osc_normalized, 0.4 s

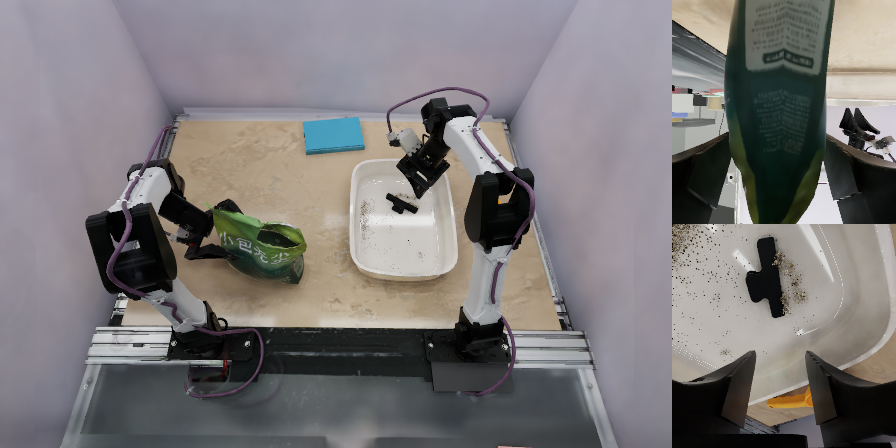R 398 -225 108, 7 20 -98, 76 -65 -7, 54. L 212 237 149, -18 -66 -73, 98 -21 -5, 88. Camera -179 9 929, 49 0 -87, 1 -100 0

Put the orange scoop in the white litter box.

[-0.194, -0.399, 0.011, -0.029, -0.043, -0.415, -0.23, 0.000, 0.000, 0.000, 0.000, 0.000, 0.000, -1.00]
